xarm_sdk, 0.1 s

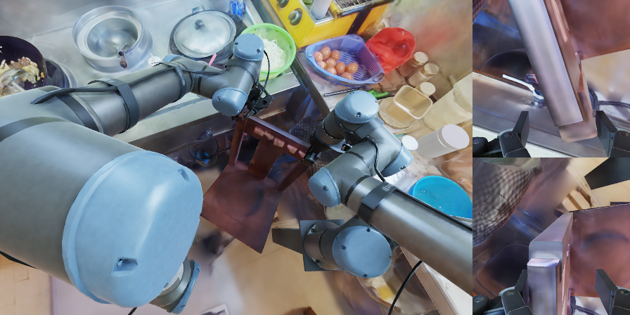R 309 -265 83, 0 0 -100, -85 52 0, 65. L 477 -35 83, 0 0 -100, -65 76 0, 65. Camera 68 12 765, 32 -2 -95, -3 -100 2
right.set_servo_cartesian([308.8, -265.0, 83.1, -179.9, 0.1, -121.5])
right.set_gripper_position(627)
left.set_servo_cartesian([477.3, -34.8, 83.0, -179.8, 0.1, -139.4])
left.set_gripper_position(629)

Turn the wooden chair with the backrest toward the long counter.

right.set_servo_cartesian([304.5, -267.8, 83.1, -179.9, 0.1, -122.3])
right.set_gripper_position(624)
left.set_servo_cartesian([477.4, -41.1, 82.3, -179.9, -0.5, -140.3])
left.set_gripper_position(623)
